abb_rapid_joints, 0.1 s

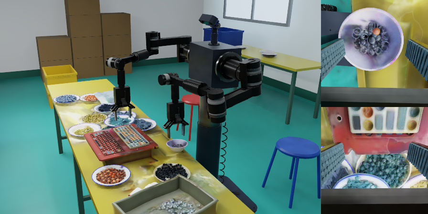R joints -2 91 -34 89 89 -61, 530 -145 144, 0 -1 -100, 99 12 0, 83. L joints 9 75 -92 100 -93 9, 277 111 95, 0 9 -100, 100 6 0, 82. Camera 945 1677 899, -32 -88 -34, -94 34 0
T_ROB_R: MoveAbsJ [-2.0,91.2,-34.1,88.6,88.7,-61.3], vmax, fine, tool0;
T_ROB_R: g_MoveTo 82.6;
T_ROB_L: MoveAbsJ [9.4,75.5,-91.7,99.9,-92.9,9.1], vmax, fine, tool0;
T_ROB_L: g_MoveTo 82.3;

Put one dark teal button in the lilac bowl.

T_ROB_R: g_MoveTo 84.4;
T_ROB_L: MoveAbsJ [9.0,75.4,-91.8,99.6,-93.0,9.0], vmax, fine, tool0;
T_ROB_L: g_MoveTo 84.4;
